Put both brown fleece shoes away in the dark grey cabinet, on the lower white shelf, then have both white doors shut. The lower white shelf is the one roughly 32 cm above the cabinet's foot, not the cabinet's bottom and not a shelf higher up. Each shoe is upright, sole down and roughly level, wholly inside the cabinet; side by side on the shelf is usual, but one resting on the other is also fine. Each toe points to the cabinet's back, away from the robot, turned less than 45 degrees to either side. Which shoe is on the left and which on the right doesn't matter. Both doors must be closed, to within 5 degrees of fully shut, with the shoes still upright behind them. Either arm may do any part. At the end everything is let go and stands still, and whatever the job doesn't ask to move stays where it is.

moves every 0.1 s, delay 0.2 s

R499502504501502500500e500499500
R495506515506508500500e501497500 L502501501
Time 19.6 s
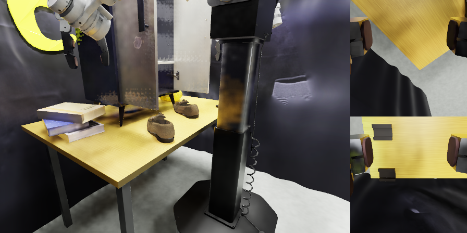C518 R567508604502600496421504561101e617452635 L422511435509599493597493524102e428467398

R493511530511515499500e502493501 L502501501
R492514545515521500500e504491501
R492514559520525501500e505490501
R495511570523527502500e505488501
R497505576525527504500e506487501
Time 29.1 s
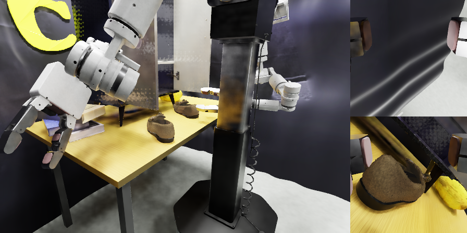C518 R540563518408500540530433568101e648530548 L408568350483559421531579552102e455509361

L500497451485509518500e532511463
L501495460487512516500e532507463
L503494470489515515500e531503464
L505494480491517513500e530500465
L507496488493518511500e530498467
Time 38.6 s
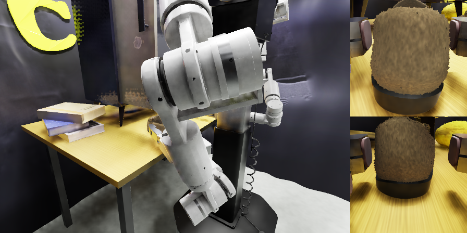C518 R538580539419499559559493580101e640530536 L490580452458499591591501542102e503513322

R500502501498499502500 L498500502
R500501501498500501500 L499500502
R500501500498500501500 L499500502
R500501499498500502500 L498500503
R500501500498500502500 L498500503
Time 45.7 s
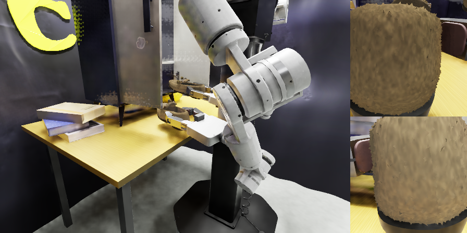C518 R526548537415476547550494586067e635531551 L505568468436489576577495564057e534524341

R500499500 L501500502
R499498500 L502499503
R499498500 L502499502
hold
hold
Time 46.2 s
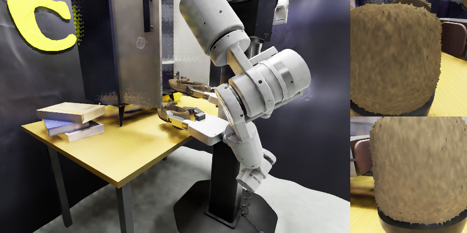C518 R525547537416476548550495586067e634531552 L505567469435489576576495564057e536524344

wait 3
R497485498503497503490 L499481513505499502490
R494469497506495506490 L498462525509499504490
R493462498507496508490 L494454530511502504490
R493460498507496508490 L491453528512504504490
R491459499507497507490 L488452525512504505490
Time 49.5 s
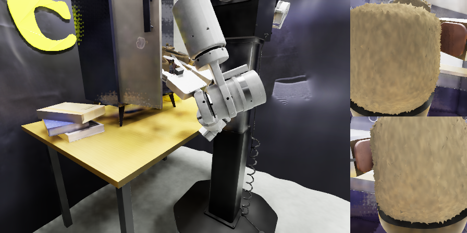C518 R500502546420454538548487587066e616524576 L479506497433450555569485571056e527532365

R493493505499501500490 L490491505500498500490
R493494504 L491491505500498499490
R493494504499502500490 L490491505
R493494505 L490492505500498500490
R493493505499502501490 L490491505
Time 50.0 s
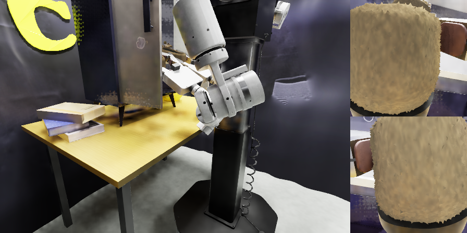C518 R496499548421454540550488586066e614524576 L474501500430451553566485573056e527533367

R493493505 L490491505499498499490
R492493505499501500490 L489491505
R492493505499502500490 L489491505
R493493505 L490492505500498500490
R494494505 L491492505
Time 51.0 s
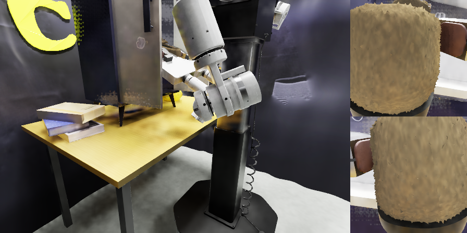C518 R489492553423454545555491583066e609523575 L464493506427453551563485577056e527533371

R493493506499501500490 L490491505499499499490
R493493505 L490491505
R494493505 L491491505
R494493505500501500490 L491492505
R493493505 L491491505499500499490
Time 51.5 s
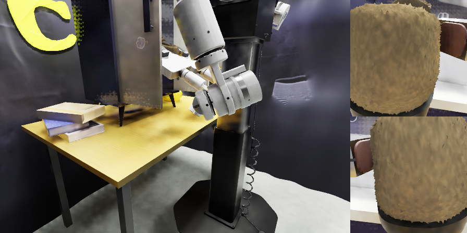C518 R485488556424455547556492582066e605522575 L458488509426455550561486578056e528533373

R493494505 L491491506
R493493505499501501490 L491490505
R493493506 L491491506
R493493506e491494505 L490491506500500499490
R493493505e491494506 L490490506e506499504
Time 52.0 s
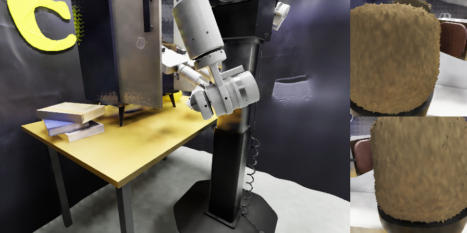C518 R481485559425455548557493582066e603520576 L454484512426456551561486578056e527533375

R494492504 L492491505500500499490e506499503
R492495506499501499490 L490495505499500498490
R489498508498501498490 L489497507498500498490
R488498508498501498490 L489497507498500498490
R489497508498501498490 L489497508498501497490
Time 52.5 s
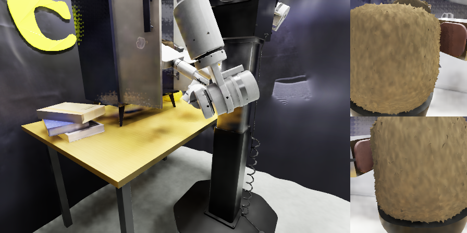C518 R477483562425457550558493581066e600518577 L449480515425459552561486578056e528533377

R489497508498500499490 L489497508498501497490
R490497508498500499490 L490497507
R490502508497501498490e491494503 L490501507498500498490
R490505507497501497490e490495501 L490505507496500497490
R490506506497501497490 L490505506496500497490
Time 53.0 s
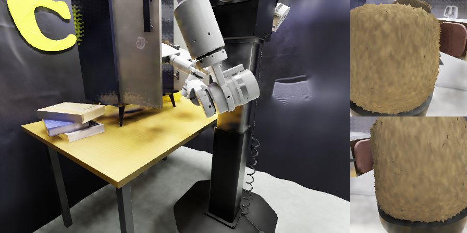C518 R471483565424462552558494581066e597517578 L443480520424465554561487578056e529533379

R490507506497501497490 L490506507497500497490e495501504
R490507506497501497490 L489506507497500497490e492501505
R491505506497501497490 L491503508497501498490
R492506506496501497490 L492506507496501498490
R493507506496501497490 L492507507496500498490
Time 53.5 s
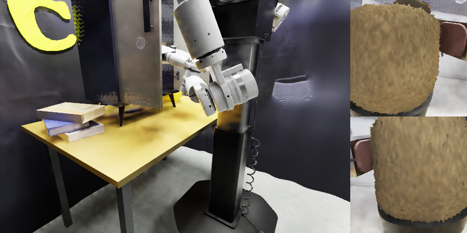C518 R466487569423469556560495580066e594515577 L438483524422473556561489579056e530533382

R493507506496501497490e490495500 L491507507496500498490e495501505
R492507506496501497490e489494500 L491508507496501498490e492501504
R492506505496501497490 L492507508496501498490
R495504504497501498490 L494505505497500499490
R494504504496501497490 L494505505497500499490e492501503
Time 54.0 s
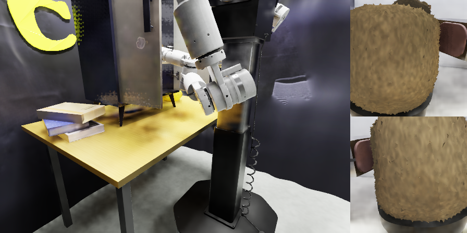C518 R462491572422478559561497579066e591514577 L433487528422480559561494579056e529533384

R492506505495501496490 L493507507495501499490e488502503
R492507505495501496490 L493506509495502500490
R492507505495502496490e488492499 L492506508495501500490
R495509503497501498490e490494500 L496510505497500499490
R498508501 L499512501e485502497
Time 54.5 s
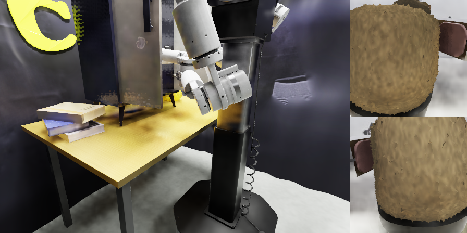C518 R458495574422489562562499578066e588513575 L430491531422486562562500578055e526533386

R500510500 L500512500e480503494
R500508500 L500507501
R500507500 L500505501
R500504500499500500540 L500503500500500500540
R500501500499500500540e496497502 L500502500500500500540
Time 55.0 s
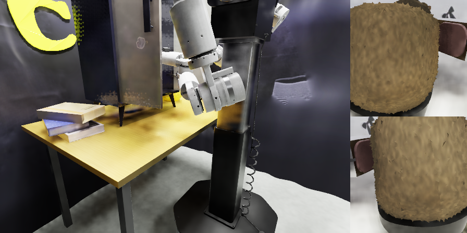C518 R458497574423489562563500578066e586512575 L429495532422487562562500578055e522534386

R500500500500500500540e496497502 L500501500500500500540
R500499500501500500505 L500500500500500500516
R500500500500500500505 L500500500500500500513
L500500500500500500506
hold
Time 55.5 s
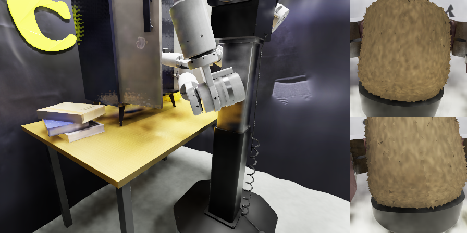C518 R458499574422489562562500578101e586512576 L430496532422487562562500578102e522534385

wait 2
R502491499502499503500 L502491499502500502500
R504481498504498506500 L504481497504500504500
R509469495507497509500 L510468492505500507500
R514459493510497512500 L515459489507500509500
R519460489510497512500 L521460485507500509500
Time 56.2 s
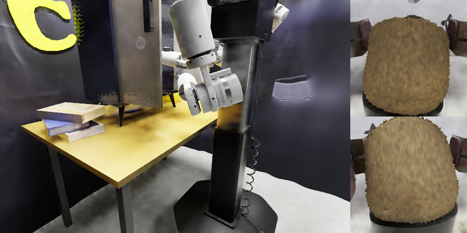C518 R460490573422479559561501580101e587511578 L431489530423480561562499578102e520534384

R523465487508497510500 L525463482506500509500
R514481492504498505500e499494509 L515480489503500505500
R503496498e496495505 L504496498
hold
hold
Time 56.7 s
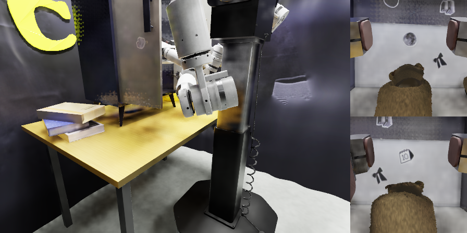C518 R467476569424462553557500582101e588510582 L440474524426466558562500578102e516534381

hold
R505502496501500500500e503502500
R519510485504500499500e511508497
R538520471508499497500e521516494
R557527457511498496500e532522492
R573528448511497496500e539525488
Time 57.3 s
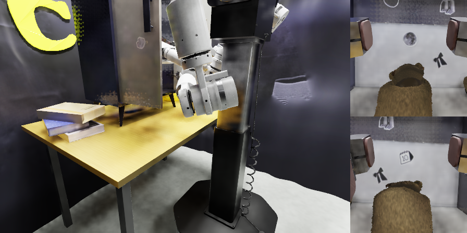C518 R475479563424459550557494582101e593513581 L440474524426466558562500578102e516534381

R586524443509495497500e544526485
R596517443506494498500e548524483
R600509449503494498500e549521481
R597501459500494498500e548517482
R588495472497494499500e543513484
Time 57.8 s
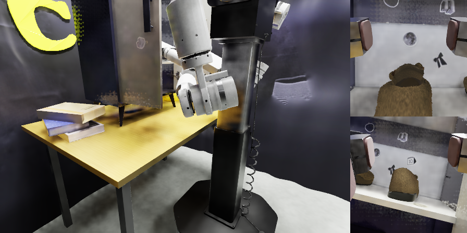C518 R522487536419455538551479584101e613524575 L440474524426466558562500578102e516534381

R574493483495495499500e537509485
R555493491495497499500e528506487
R532496495496498499500e517504491
R512499498e507501496
R502500500
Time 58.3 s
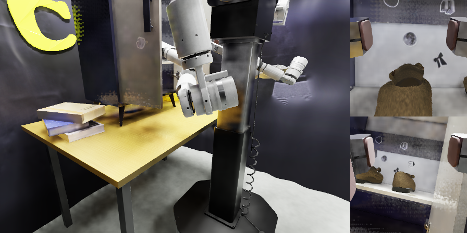C518 R556484528416459535544484588101e630529568 L440474524426466558562500578102e516534381

hold
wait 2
L503505497499499501500e501500498
L513518491497496504500e506500493
L528531484494493509500e512500489
L546538478492493513500e516499484
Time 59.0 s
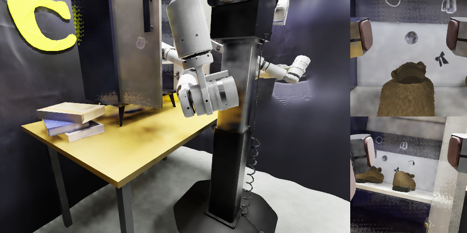C518 R556484528416459535544484588101e631529568 L441477522425465556559503580102e518534379

L562536474493494515500e518498481
L575530471495497516500e519497482
L578523473497500515500e517497482
L568516476498502512500e514497486
L544509485499502507500e508498490
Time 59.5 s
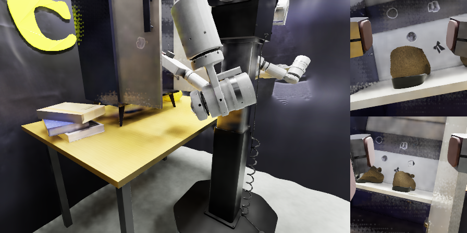C518 R556484528416459535544484588101e631529568 L474492508432450554547526584102e525533373

L518504494e503499496
L503501499
hold
hold
hold
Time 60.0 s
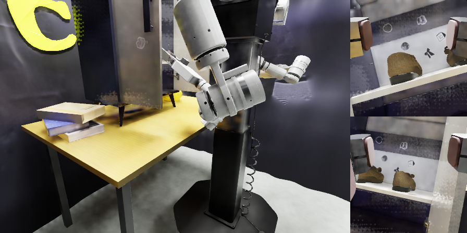C518 R556484528416459535544484588101e631529569 L485495505436447556547530583102e529532368

R502501502501499500460 L501504496498499500460
R503501505503498501460 L503508491496498499460
R503502507504498501479 L504509489494497499475
R503502507503498501471 L503509489494497500469
R503502507503497502505 L503510489495498500506
R502501505503498502500 L503508492496498499500
R502501505503498501500 L503507491496499499500
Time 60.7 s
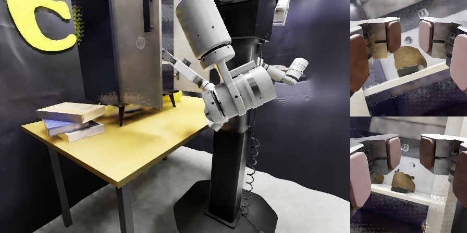C518 R558485531415456529541481589032e631527576 L487498499433452557544536582030e532531363

R502501505502498500507 L504507489496499500500
R502502505502498500500 L504509489495499500500
R502502505502497501500 L504509489495499500500
R502502505502497501507e492494513 L504508489495499500500
R502501506503498501500 L504509489496499500500
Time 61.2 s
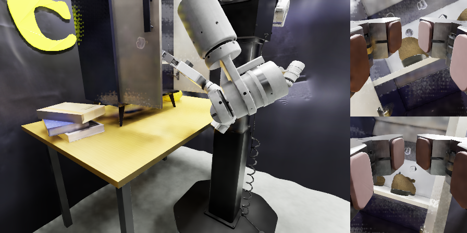C518 R559486533415453524538478590034e630524582 L488502494432457559542543580032e535529356

R502501505503498501500 L504509488496499500500
R502501503501499501505 L503505493497500500500
R502501503501498500500 L503505493498501500500
R502502504502497500506 L504506490497501500500
R502502505502498501500 L505508488496501500500e503493484
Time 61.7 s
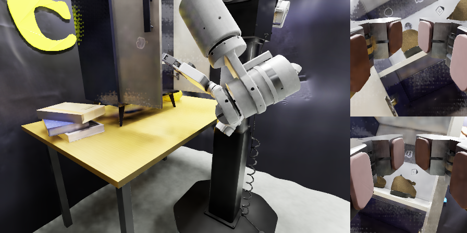C518 R560486535415452520535475590032e628521588 L490506489431460561541548578029e536527349

R502501505502498501500 L505507488497501501500
R502501505502497500507 L505507488497500501500
R502502505502497500500 L505507489497501500500
R502502505502498500500 L505507488497501500500
R501501504502499500507 L504505491
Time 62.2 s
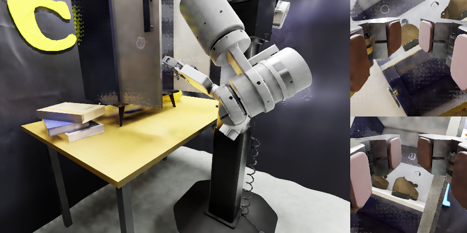C518 R561487538414450514531472591025e627518594 L493510484432464564543552574031e536524342

R501501504502498500500 L503505492498502500500
R502502505502497501500 L504506490498503500500
R502502506502497501506e494493509 L505506487498503501500
R502502505502498500500 L505506487498503501500
R502502505502498500500 L505506488499503500500
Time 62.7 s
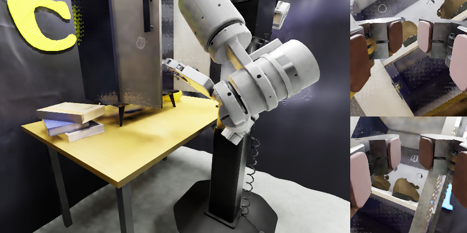C518 R562488541414449509527469591027e626514600 L495513479435466568545555570032e533521335

R502502505502497500500 L505507488499503500500
R502502505502497500500 L505507488498503500500
R501502504501498500506 L504504491
R501502504501498500500 L503504491500504500500
R502502505502497500500 L502505488500505500505
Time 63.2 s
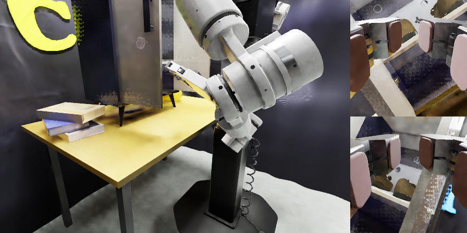C518 R563489543414449503524467591033e624510605 L498516473438468572548557567027e527518328

R502502506503497499507 L503505487499505501500e485489483
R502502507502497499500 L503505487500506500500e486489484
R502503507502497500500 L503506486500506500500
R502503506502497500507 L503505486499505501500
R501501504 L502503491499504500500
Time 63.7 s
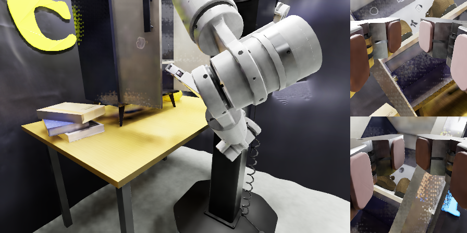C518 R564490546414450497518463591033e623506610 L499518466446468578555557562031e520514322

R502502506502497499500 L500503491500505500505
R502504508503496499505 L499504488501506500500
R502504510503496499500 L499505486500507499500
R502503509502496499505 L499505486500508499505
R502503507502497499500 L499503489500507500500
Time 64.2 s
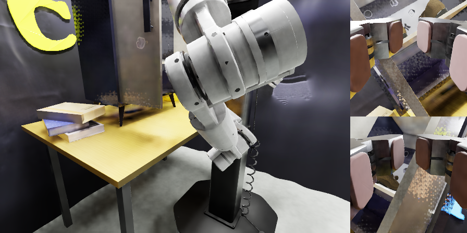C518 R565492550413451490512460591034e622500615 L500520460454468583561557556032e509509316

R501503508502496499500 L497503490500507500500
R501504510503495498507 L494503488500508499500
R501504511503495498500 L493503487500508499500
R501504511502495498500 L493503488500508499500e474483493
R501502507502497499507 L496503493500505500500
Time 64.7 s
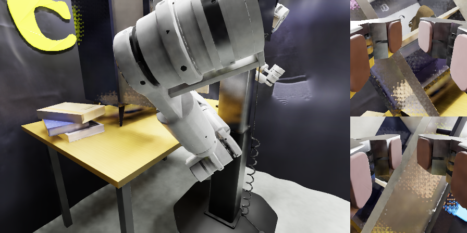C518 R565494554413454481504456590024e620492621 L498522454465468588569555547029e495502312

R500502507502498499500 L494502494499505500500
R499504509502496498500 L491501493499507499500
R499504510502495498500 L489501491499508499500
R499503511502496498500 L489501491499508499500
R499502507502497499506 L492501494499505499500
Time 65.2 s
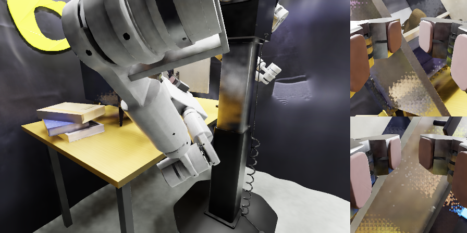C518 R565496559413457474496453588024e618485625 L494523449476470592576554537030e483495310

R497502506502497499500 L491500496498504499500
R496502508501497498500 L488499497498505499500
R496502508501497498506 L486500497498506499500
R496502508502496498500 L486500496498506499500
R495502508502496498500 L486499496498506499500
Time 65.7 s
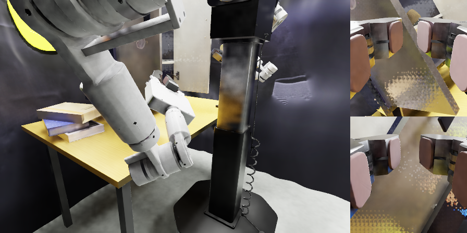C518 R564497563414461468489451587031e615479628 L488523447484473595580552528033e471486311

R496501507501497499508 L489499498498504499500
R495501505501498499500 L489499501498503499500
R493501504501498499500 L487498502498503499500
R492500505501498499506 L486498503498503499500
R492500505501497499500 L486498503497503499500
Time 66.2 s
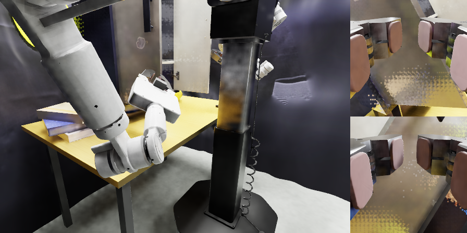C518 R561498567414464463484450585034e612473630 L482522446491477597583551520029e462477312

R492500505501497499500 L486498503497503499500
R492500505501497499500 L487497503497503499500e489483502
R492500505 L486497504497503499500e490483502
R495500503501499500505 L492499502
R495500496499500500500 L499500505
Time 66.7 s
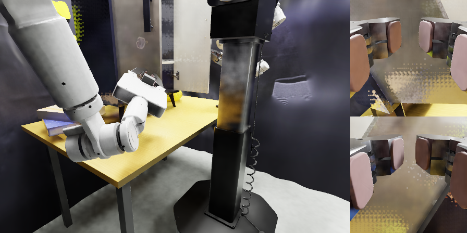C518 R557498570415466459479449584032e608469630 L474521448496482598586550513030e456470313

R493500490497501499500 L504500510501499500500
R491501488496501499507 L505499512
R491501489496502500500 L505499512
R491501488497502500500 L505499512
R492501488497502500507 L505499512502500500500
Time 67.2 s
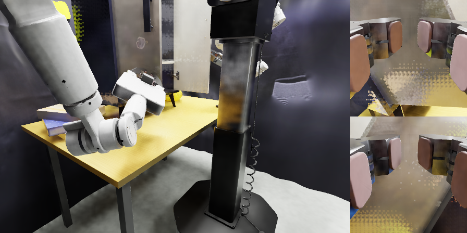C518 R553498566415465461480453586025e605470629 L475521452495482598586550514033e456470313

R492501489496502500500 L505499511
R493501491497501499500 L503500509
R492501491497501500500 L503500510500499500500
R490500491497502500500 L503499512
R489501490496502500500 L503499513501499500500
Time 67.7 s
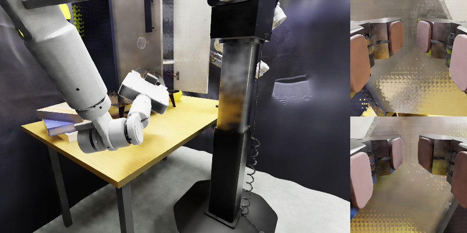C518 R549499560413463466483457589032e603475626 L477522458495480598585550515031e459475313

R489501491496502500500 L502499513
R489501490497502500505 L502499513
R489500490497502500500 L502499512501499500500
R490500491496502500507 L503499512
R492501492497501500500 L502499510e500508505
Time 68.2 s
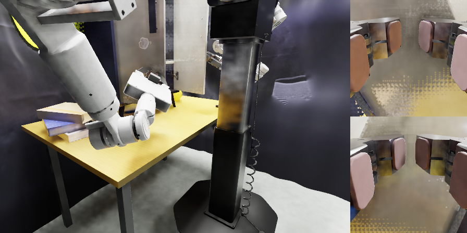C518 R543499556412462471486463592032e600480622 L478521464493479598585550516030e461479314

R490501493497501500500 L501499511501499501500e499508505
R488501493497502500500 L501500512
R488501493497502501500 L500499513500499500500
R488501493497502501500 L500499513
R487501493497503500500 L500499513500498500500
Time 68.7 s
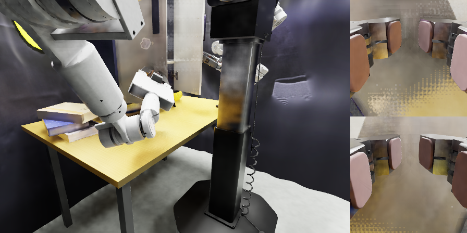C518 R538500552411460476489468594031e598485618 L480522470493479597585550517028e462484315

R487501492496502500506 L500499513
R488501492496502500500 L500499513
R491500494498502500506 L500499510
R490500495498502500500 L499499510501499500500
R487501496497502500505 L498500512
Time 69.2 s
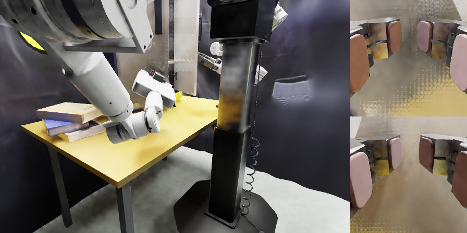C518 R532500548411459482493473596025e595489614 L480521477491479597584550519032e464488317

R486501496497503500500 L498499513501499500500
R486501496498503500500 L498499513
R487501496498503500505 L498499513500498500500
R487500495497503500500 L498499513
R486500495497502500506 L498499513
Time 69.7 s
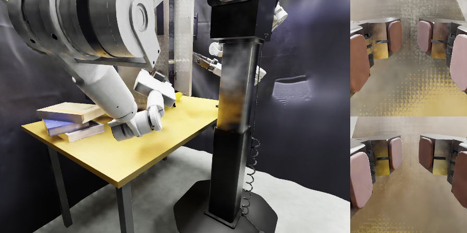C518 R525501546410458489498477597024e592492610 L479521483489478597584550521032e466493319

R489500496498502500500 L498499510
R489500498498502500505 L497499510500499500500
R487500499498502500500 L496500511
R486500499499503500500 L495499512500498500500
R486500499499503500506 L495499512
